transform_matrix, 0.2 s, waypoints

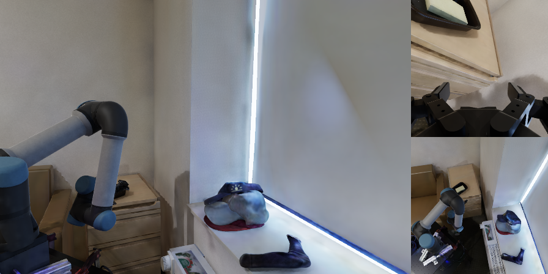R 572 135 75, 86 19 -47, 50 -47 73, 85. Camera -384 -817 548, 88 45 -13, 45 -89 2
matrix: 0.085 0.497 0.864 0.572 0.861 -0.474 0.187 0.135 0.502 0.727 -0.468 0.075; gripper: 0.085

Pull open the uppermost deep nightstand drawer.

matrix: -0.500 -0.049 0.865 0.579 0.851 -0.212 0.480 0.164 0.160 0.976 0.148 -0.052
